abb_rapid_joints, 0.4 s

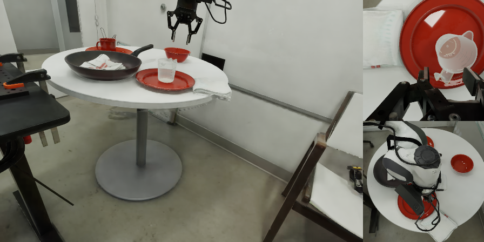R joints -6 44 -17 -83 17 122 -68, 670 -220 182, -4 6 -100, -64 76 7, 50. Camera 26 -760 307, 69 51 -51, 65 -75 13
MoveAbsJ [-5.7,43.6,-17.0,-83.2,16.9,121.9,-67.9], vmax, fine, tool0;
g_MoveTo 50.4;

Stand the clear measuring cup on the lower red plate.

MoveAbsJ [-5.2,42.1,-17.4,-85.0,16.7,121.9,-67.5], vmax, fine, tool0;
g_MoveTo 49.6;
